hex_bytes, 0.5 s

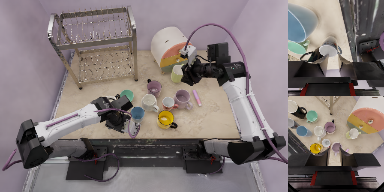R 198 569 423, -54 67 51, 63 -8 77, 34. L -147 750 255, 11 99 5, -37 9 -92, 34. Camera 858, 0 87 49, 100 -1 0

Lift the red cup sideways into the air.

6D576BA1C9B06376939D68767F568786C93A6C09F0
